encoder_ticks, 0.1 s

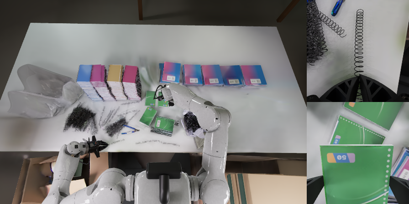R joints 24 -84 -58 -74 54 19 36, 559 -80 148, 32 -1 -95, 89 35 29, 78. L joints 138 -29 -112 -94 -18 -9 -61, 237 359 12, 23 -60 -76, -93 -36 0, 11. Camera 58 47 1235, 39 -1 -92, 0 -100 2
2320,1088,1385,1205,2665,2264,2460,78,3618,1715,777,980,1845,1951,1353,11

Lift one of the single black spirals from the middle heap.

2312,1082,1318,1245,2509,2031,2484,64,3636,1712,749,967,1843,1960,1341,0
